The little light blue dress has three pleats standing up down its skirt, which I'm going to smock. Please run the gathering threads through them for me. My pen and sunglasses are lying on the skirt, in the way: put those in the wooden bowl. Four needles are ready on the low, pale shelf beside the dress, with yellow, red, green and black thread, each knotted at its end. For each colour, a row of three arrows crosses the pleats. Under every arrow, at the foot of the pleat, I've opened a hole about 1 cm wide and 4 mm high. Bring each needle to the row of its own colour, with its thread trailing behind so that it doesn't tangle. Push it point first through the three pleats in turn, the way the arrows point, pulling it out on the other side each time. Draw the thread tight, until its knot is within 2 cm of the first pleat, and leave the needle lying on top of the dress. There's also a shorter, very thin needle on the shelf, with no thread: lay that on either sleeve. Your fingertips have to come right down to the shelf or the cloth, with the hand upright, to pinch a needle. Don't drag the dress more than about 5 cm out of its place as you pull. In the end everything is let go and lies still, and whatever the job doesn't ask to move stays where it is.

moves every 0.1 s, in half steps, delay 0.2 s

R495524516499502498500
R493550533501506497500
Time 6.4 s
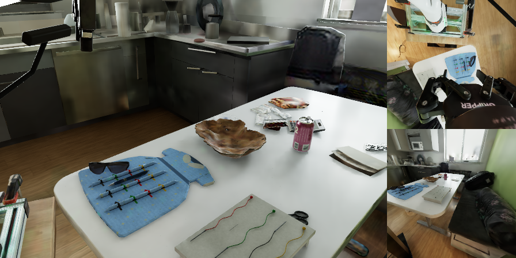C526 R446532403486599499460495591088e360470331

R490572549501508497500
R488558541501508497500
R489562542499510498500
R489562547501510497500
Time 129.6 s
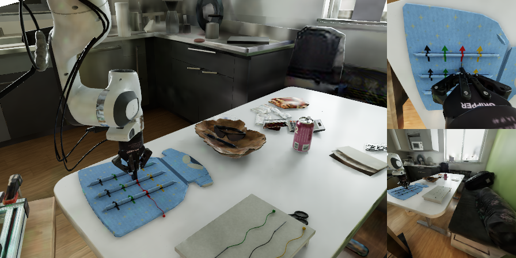C526 R455642447500600500583500556005e431484383

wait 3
R497500499500500500493
R497500499500500500493
R499500498500500500495
hold
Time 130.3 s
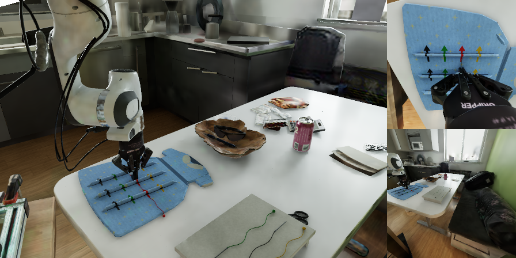C526 R455642447500600500583500556003e431484383

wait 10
R496498500
R495496503
R487498509
R480498518
R480498518
R478498523
R479498525
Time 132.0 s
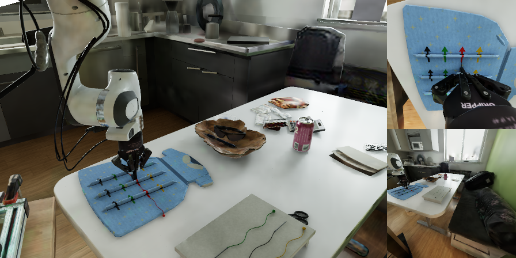C526 R454642447500600500583500556001e431484384

R482498526
R486498528
R488498529
R488498529
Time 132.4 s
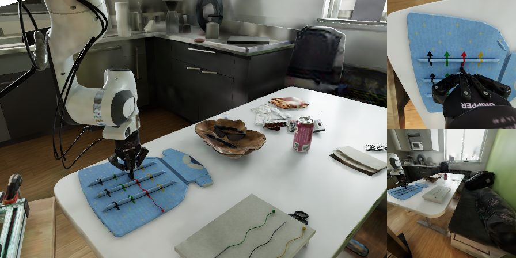C526 R451642449500600500583500556001e430485385

R489498526
R494498522
R497498515
R498498513
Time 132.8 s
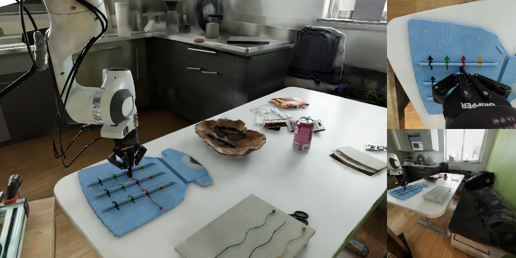C526 R450642451500600501583500556001e429485386

R500498512
R500498512
R500498509
R498498505
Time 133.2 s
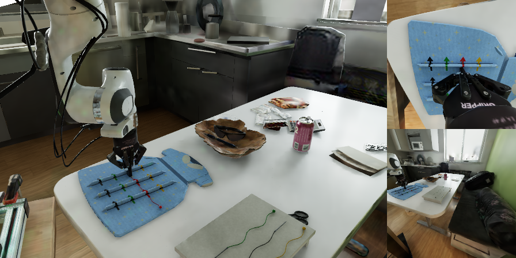C526 R450642452500600500583500556001e429485386

hold
hold
hold
hold
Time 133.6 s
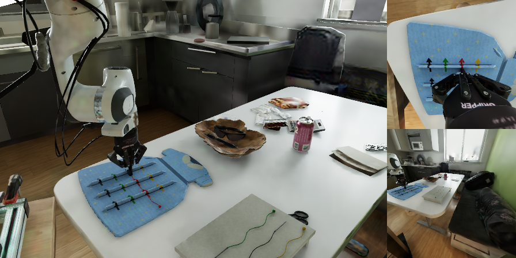C526 R450642453500600500583500556001e429486387

hold
R497496499499500503514
R497492499
R499490498499500503506
R501488497
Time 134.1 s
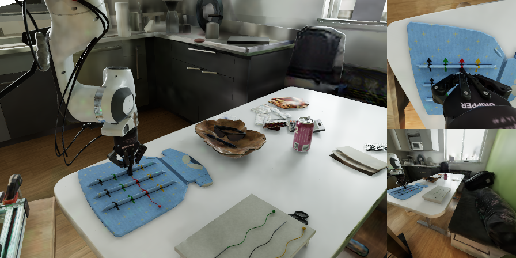C526 R449642453500600499583500556008e429486387

R503474496500498500505
R505460497502498499511
R502452499502498499510
R498448501
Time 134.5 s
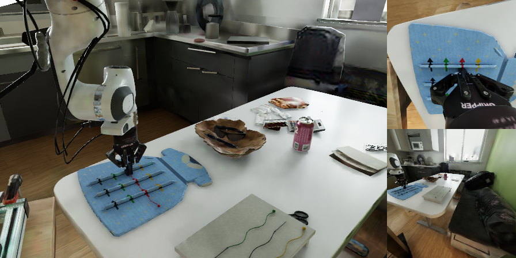C526 R449641454499600499583501555015e429485386

R487460514
R480472522
R478482526
R481492524
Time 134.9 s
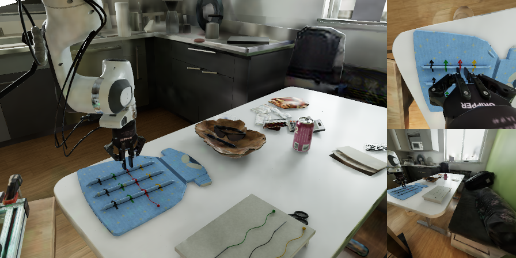C526 R447636457499600500583501555021e428483385

R486498521
R496508509
R504516500
R511516494
